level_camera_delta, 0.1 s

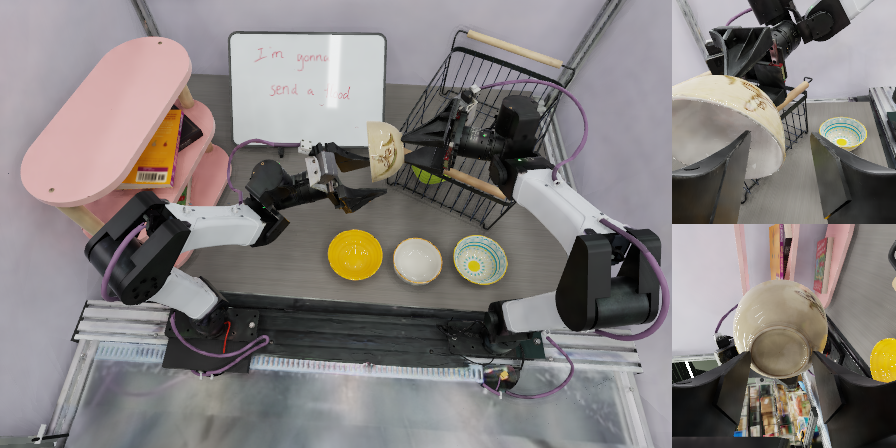R 143 597 481, -93 13 34, 15 99 4, 60. L 79 610 419, 96 -26 13, 19 19 -96, 53. Camera 887, 0 89 46, 100 0 0

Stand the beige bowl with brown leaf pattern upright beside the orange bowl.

R500500500500500500459 L501499502500499500501
